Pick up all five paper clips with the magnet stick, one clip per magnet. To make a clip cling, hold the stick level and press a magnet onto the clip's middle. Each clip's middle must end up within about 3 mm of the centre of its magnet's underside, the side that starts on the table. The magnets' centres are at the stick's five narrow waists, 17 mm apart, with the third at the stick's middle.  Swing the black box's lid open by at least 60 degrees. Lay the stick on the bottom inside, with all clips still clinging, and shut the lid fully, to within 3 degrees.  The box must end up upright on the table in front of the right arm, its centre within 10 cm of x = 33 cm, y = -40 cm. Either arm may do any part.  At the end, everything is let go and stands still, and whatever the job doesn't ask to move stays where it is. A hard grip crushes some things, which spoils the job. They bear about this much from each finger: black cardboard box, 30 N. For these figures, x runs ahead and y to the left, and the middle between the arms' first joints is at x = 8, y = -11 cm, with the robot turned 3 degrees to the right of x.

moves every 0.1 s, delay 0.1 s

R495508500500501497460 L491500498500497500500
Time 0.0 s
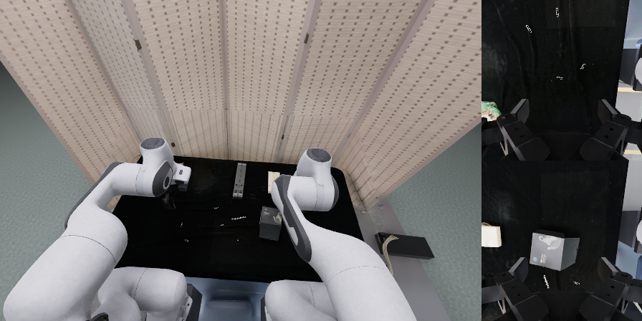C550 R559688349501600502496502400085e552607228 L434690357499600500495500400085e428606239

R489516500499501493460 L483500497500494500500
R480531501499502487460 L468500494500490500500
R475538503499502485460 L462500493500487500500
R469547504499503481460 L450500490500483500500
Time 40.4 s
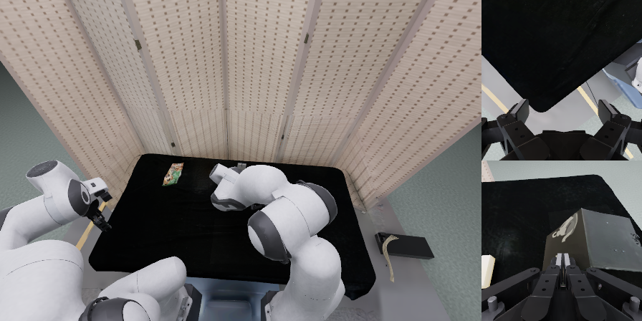C550 R537728368575563483478500402002e532609299 L368690330499600499574500432085e441608237

R502521475
R501520483
R500519488
R500515496
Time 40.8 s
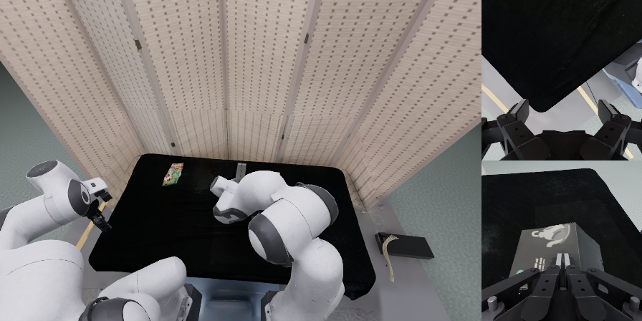C550 R537736358575564483478500402002e532609298 L368690330499600499574500432085e441608237

R500512500
R500505502
R501501502
R501501502
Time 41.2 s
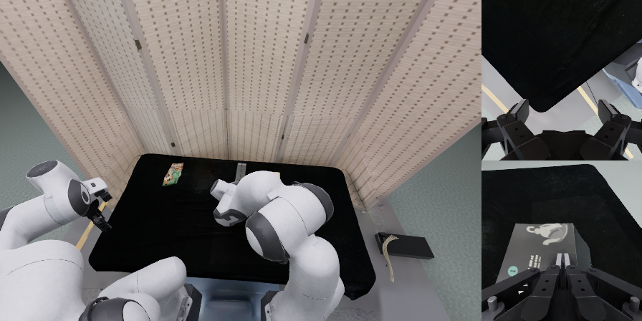C550 R537740357575564483478500403002e531610300 L368690330499600499574500432085e441608237

R501501502
R501501502
R501501502
R501501502
hold
R500493501
R500485501
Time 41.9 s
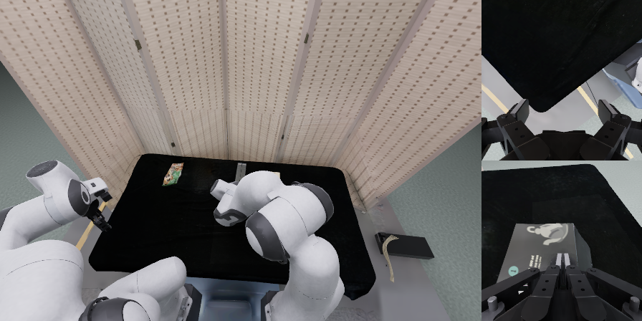C550 R537740358575564483478500402002e531609299 L368690330499600499574500432085e441608237

R494482504501500506540
R489486507502500511540
R483498510503500518540
R481507511503500520540
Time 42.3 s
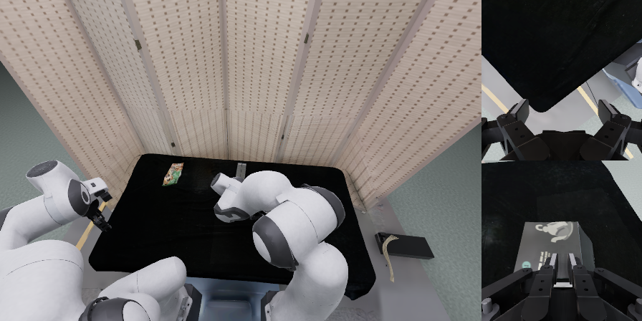C550 R534735361567573486478501402018e535607295 L368690330499600499574500432085e441608237

R479510512503500521538
R481509511503500519529
R484507509503500516521
R488506506502500512512
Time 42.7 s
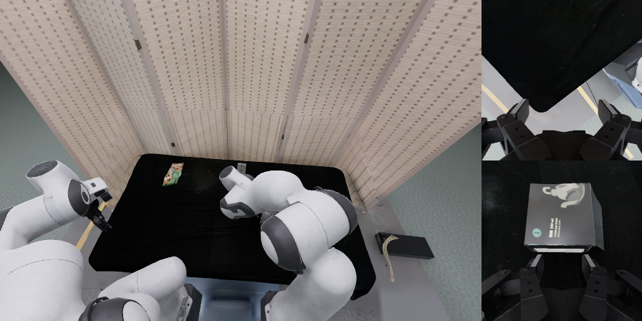C550 R526739367547588490478500402048e539605293 L368690330499600499574500432085e441608237

R491503503501500508500
R493502501500500506500
R497500499
R499499498
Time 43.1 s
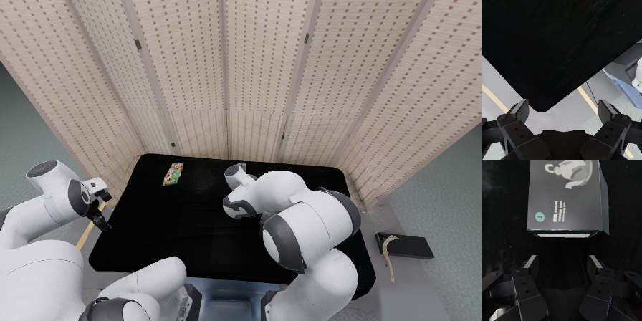C550 R523741369534594492478500402060e541604293 L368690330499600499574500432085e441608237

R500498498
R499498498
R499499498
hold
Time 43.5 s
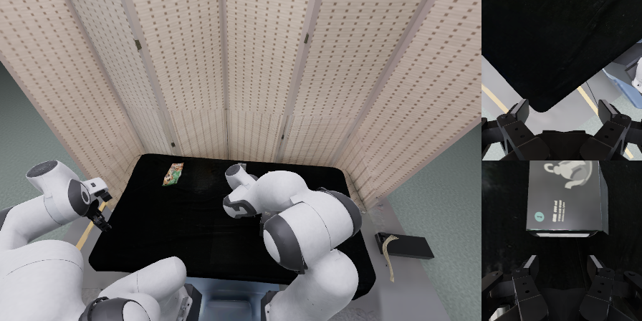C550 R523741369534594492478500402060e541604293 L368690330499600499574500432085e441608237

hold
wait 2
R502509500
R503518500
R505534501500501500500
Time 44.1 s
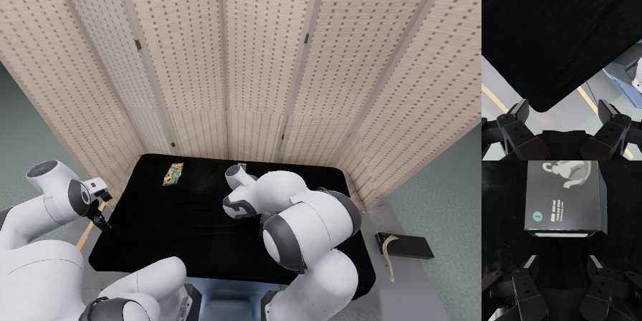C550 R523743369534594491478499402060e540605294 L368690330499600499574500432085e441608237

R506541503501502499500
R510535502
R514524501
R518509500501502500500
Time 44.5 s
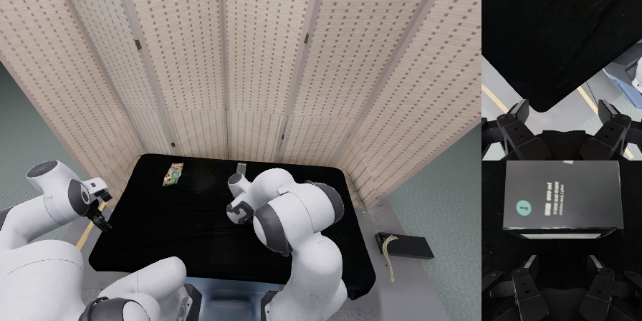C550 R526757368534594491476499403060e536610302 L368690330499600499574500432085e441608237

R520503499501504500500
R519500500501508500500
R520499501500512500500
R521500501500514500500
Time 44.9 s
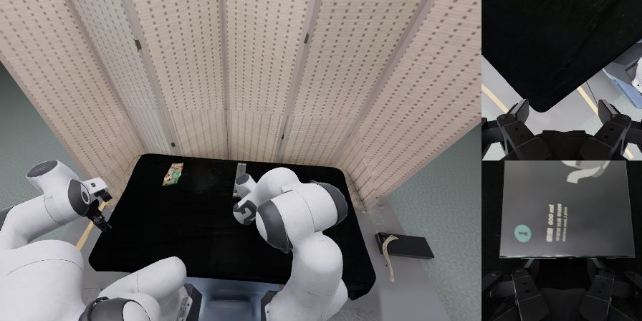C550 R534758368533594488467500406060e538610304 L368690330499600499574500432085e441608237

R521500501500514500500
R520501499500514500500
R520501497500515500500
R521501497500515500500
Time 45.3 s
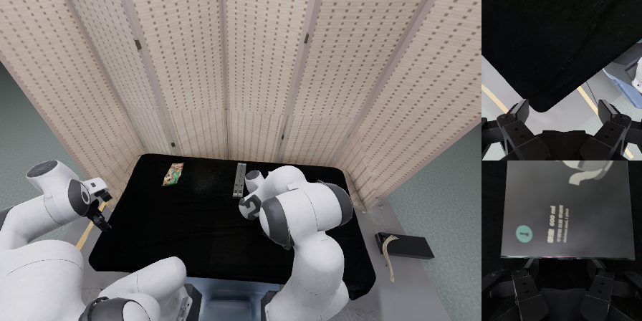C550 R542758368530594482450500413060e541610304 L368690330499600499574500432085e441608237

R520501495500514500500
R520501493500514500500
R520500493500514500500
R519500492500514500500
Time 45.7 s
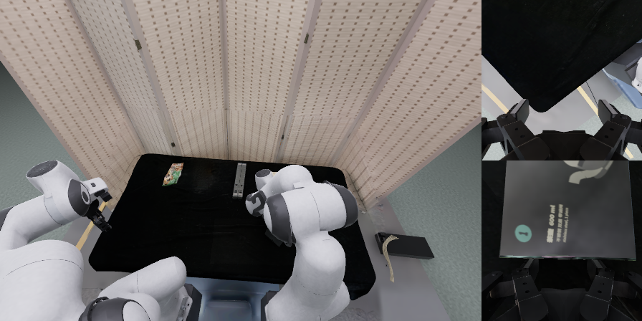C550 R551758365525594476431500428060e544609305 L368690330499600499574500432085e441608237

R519500491500514500500
R518500489500514500500
R518500488500515500500
R517499488500515500500
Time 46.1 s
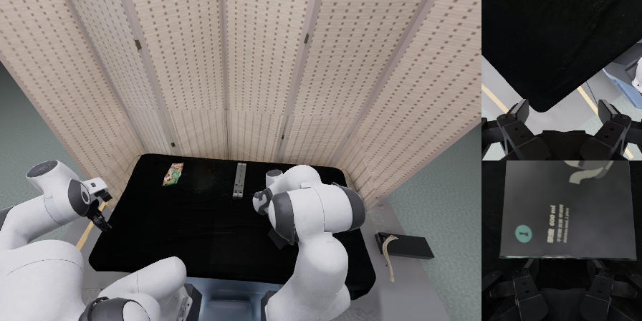C550 R559759361519594471417500444060e547609304 L368690330499600499574500432085e441608237

R516500487500514500500
R515500485500514500500
R515500484500514500500
R513500485500514500500
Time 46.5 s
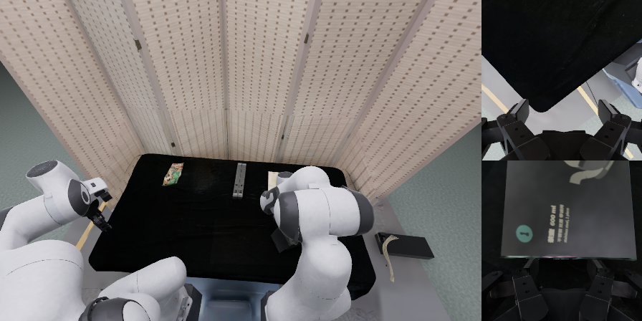C550 R566758356512594467407500464060e550608303 L368690330499600499574500432085e441608237

R512500486500513500500
R509500489500509500500
R506500492500506500500
R502500497501503499500
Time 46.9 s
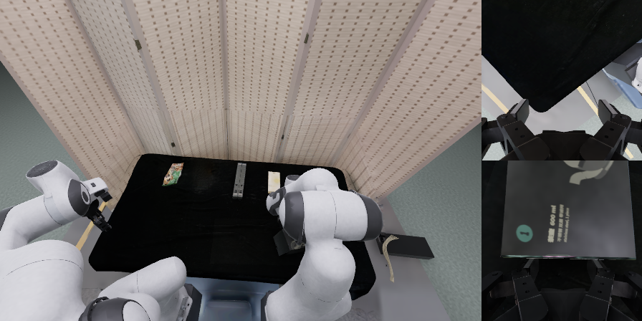C550 R570758350507594465402499479060e552607301 L368690330499600499574500432085e441608237

hold
hold
hold
R500494507
